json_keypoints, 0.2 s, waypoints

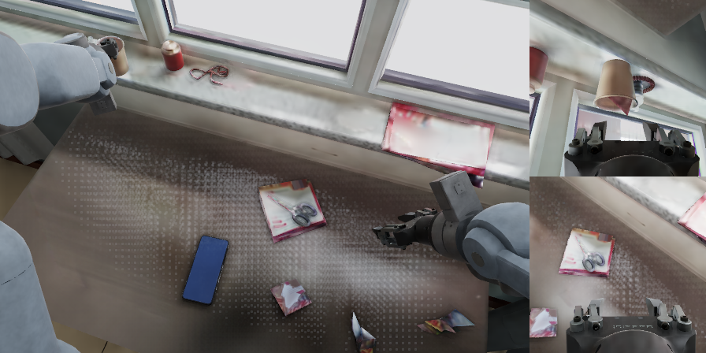R 462 -144 223, 35 31 -88, 67 -74 0, 59. L 666 588 296, 69 52 -50, -61 79 0, 50. Camera 123 1 916, 46 15 -87, 31 -95 0
{"right": {"points": [419.9, -182.0, 328.5, 435.4, -115.4, 222.4, 488.3, -173.5, 222.7]}, "left": {"points": [583.7, 524.8, 356.5, 644.7, 615.5, 295.9, 687.4, 559.7, 296.0]}}

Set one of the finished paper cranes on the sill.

{"right": {"points": [374.7, -187.5, 294.3, 385.5, -125.5, 184.7, 436.5, -186.6, 184.0]}, "left": {"points": [526.6, 545.4, 364.5, 586.3, 636.2, 302.9, 629.0, 581.4, 302.8]}}
